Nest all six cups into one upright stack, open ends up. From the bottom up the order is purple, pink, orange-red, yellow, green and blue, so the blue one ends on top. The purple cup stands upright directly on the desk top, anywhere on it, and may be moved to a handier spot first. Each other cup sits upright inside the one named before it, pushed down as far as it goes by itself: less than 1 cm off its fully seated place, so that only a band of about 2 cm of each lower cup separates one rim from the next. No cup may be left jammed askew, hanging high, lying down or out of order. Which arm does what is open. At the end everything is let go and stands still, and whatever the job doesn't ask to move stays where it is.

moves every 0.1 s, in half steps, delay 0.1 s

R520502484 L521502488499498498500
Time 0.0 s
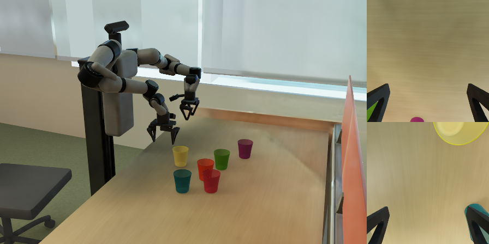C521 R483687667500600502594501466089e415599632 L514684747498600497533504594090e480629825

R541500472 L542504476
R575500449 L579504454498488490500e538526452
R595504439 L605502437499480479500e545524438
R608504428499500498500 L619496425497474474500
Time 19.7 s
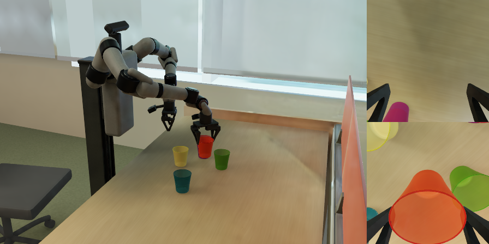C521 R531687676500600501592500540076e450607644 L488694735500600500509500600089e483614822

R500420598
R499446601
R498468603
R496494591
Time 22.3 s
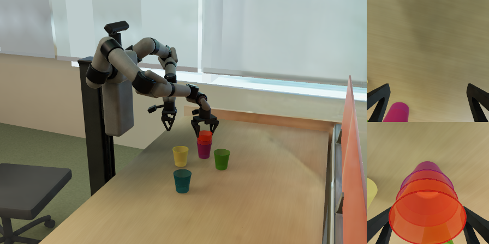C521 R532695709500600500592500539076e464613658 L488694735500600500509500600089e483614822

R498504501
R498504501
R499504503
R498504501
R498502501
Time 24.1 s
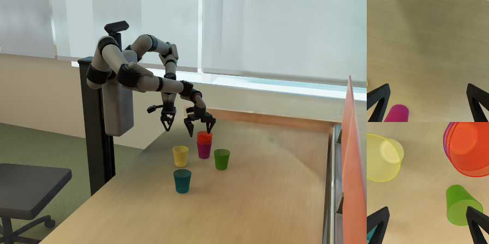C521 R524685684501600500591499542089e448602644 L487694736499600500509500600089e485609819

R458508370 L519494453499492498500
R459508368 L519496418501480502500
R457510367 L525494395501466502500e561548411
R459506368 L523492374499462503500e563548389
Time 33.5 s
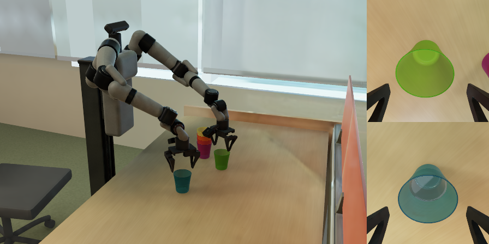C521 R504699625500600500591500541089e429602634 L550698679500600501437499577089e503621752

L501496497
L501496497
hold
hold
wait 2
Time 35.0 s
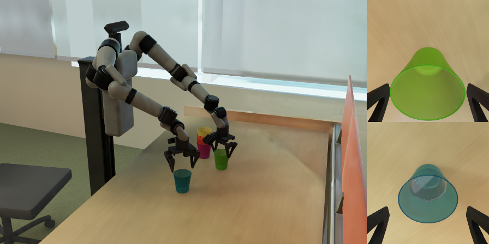C521 R504699625500600500591500541089e429602634 L551707678500600500435500576089e501625748

hold
hold
hold
L502502499500502500475
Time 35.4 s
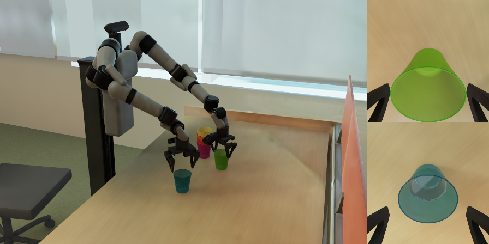C521 R504699625500600500591500541089e429602634 L550707678500600500436500576089e501625748

L502502499500500500475
L500480500500500500487
L498458501500500500489
L499416503500500500489
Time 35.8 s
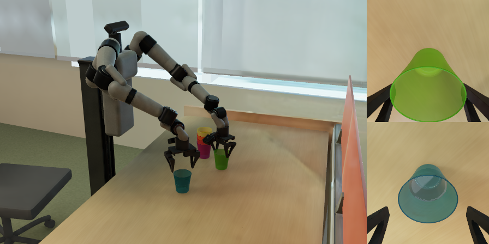C521 R504699625500600500591500541089e429602634 L550705677499600499436500577076e501624749

L505386509501500497489
L503366525
L492364537
L474390574
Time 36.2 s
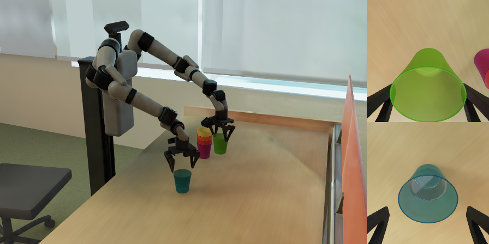C521 R504699625500600500591500541089e429602634 L548683678499600498437501577076e505615759

L459414601
L453432616
L459438613504496500490e478418606
L463460595e474428584
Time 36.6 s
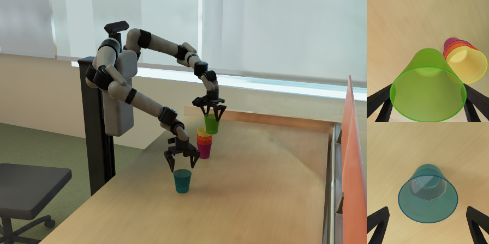C521 R504699625500600500591500541089e429602634 L538666695499600499437501578076e505603779

L470482580
L482510554
L487524533
L499516513
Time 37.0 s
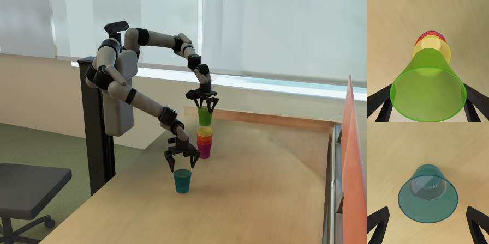C521 R504699625500600500591500541089e429602634 L532663708500600499437501578076e501594791

L496508506
L497502503
L499502503
L499502503
L499502503
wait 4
R500512500 L498520501
R503526501 L498540501
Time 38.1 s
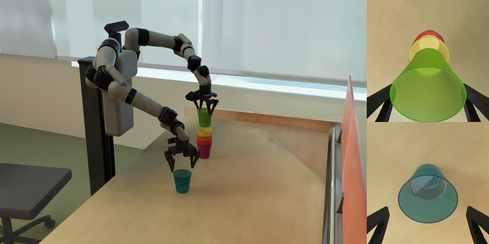C521 R504700625500600500591500541089e430603634 L532665709500600499436501577076e501595792

R501536502 L498564501
R501536504 L497572499
R503526501 L499566498
R504518499 L499556498
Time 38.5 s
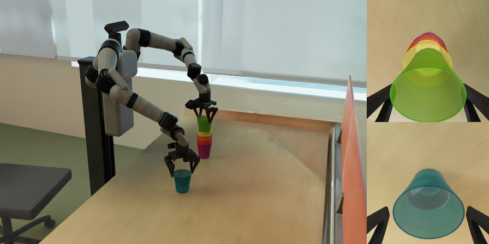C521 R503705625499600500591501541089e431606634 L532675710500600500436501577076e502599791

R504508499 L501538497
L499528496
L499514496
L501506497
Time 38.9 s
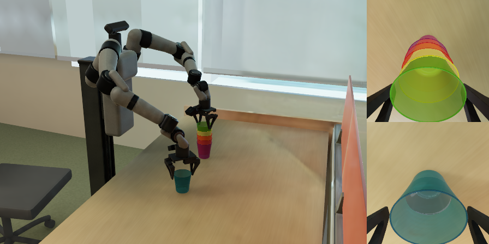C521 R503708625499600500591500541089e432607634 L531684710500600500436500577076e503604790

hold
hold
hold
hold
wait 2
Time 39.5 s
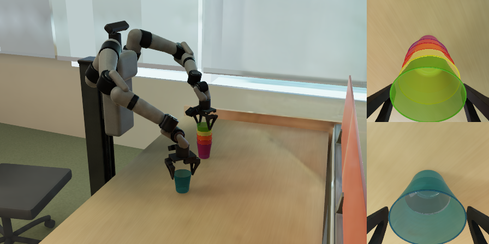C521 R504708625500600500591500541089e432607634 L532684710500600500436500577076e503604790

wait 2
R500502500500500500475 L499500498500500500515
R500502500500500500475 L499498498500500500515
R503484507500500500486 L500476500500500500511
R503466514500500500489 L501454502
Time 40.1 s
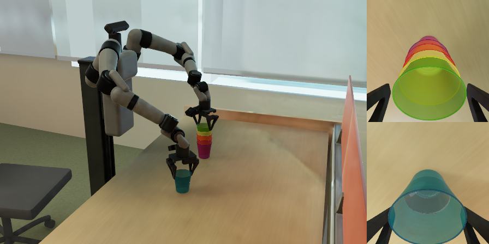C521 R504708625500600500591500541076e432607634 L532684709500600500436500577088e503604790

R516446548500500500489 L495434527
R523434568497502499489 L494424553
R532428593 L488456599
R533426601 L485484625
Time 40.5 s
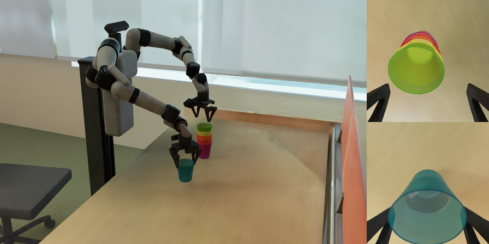C521 R508698637501600500591499541076e431602635 L530674716500600499437501578089e499597797

R533420599 L481502637
R535418604 L478504636
R534414603 L482498622
R531414601 L483496615
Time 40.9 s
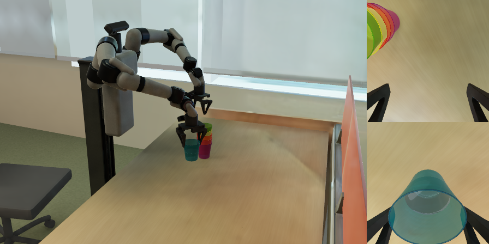C521 R515683657501600500592499540076e434596637 L526674742500600500437500578089e485588814

R532416603 L486496595
R533416605 L489496579
R535420611 L492496554
R534428615 L492498535
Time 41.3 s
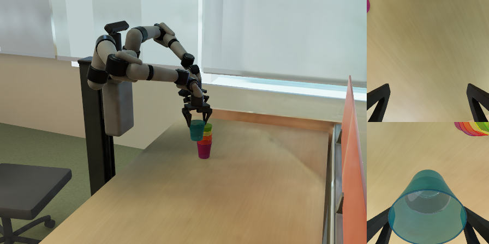C521 R521669674500600500592500540076e440591640 L523674759500600500436500577089e473582823

R533450616 L497496516
R533466616 L499496503
R526490597 L499496498
R520504582 L499496498
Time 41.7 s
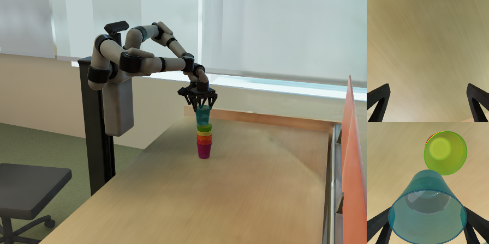C521 R529658699501600500591499540076e453590649 L522674763500600500436500577089e470581824

R512516549e533498537 L499496498
R506522528e521494526 L499496496
R500512511 L497498497
hold
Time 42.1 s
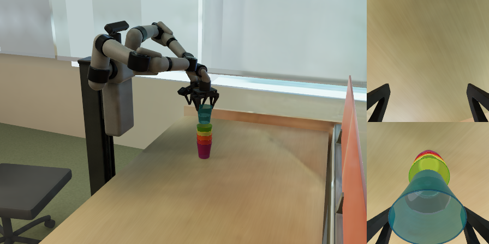C521 R531661709500600500591500541076e459591656 L522674763500600500436500577089e470581824

R501496502
hold
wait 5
R503520501
R505538502
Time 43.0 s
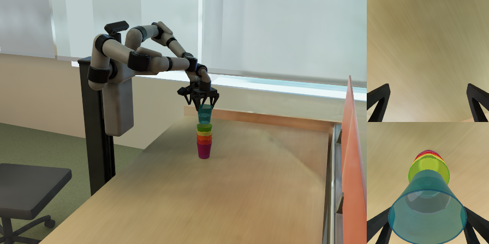C521 R532661709501600500591499541076e460591656 L522674763500600500436500577089e470581824

R503562501
R496578500
R496568500
R497556499
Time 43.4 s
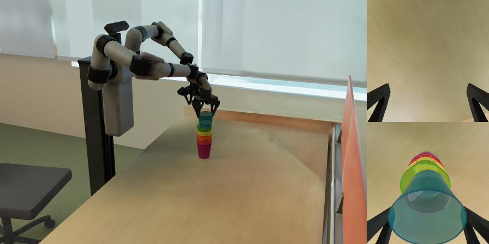C521 R532672709501600500591499541076e462596657 L522674763500600500436500577089e470581824

R497540499
R498530501
R498518501
R499510498
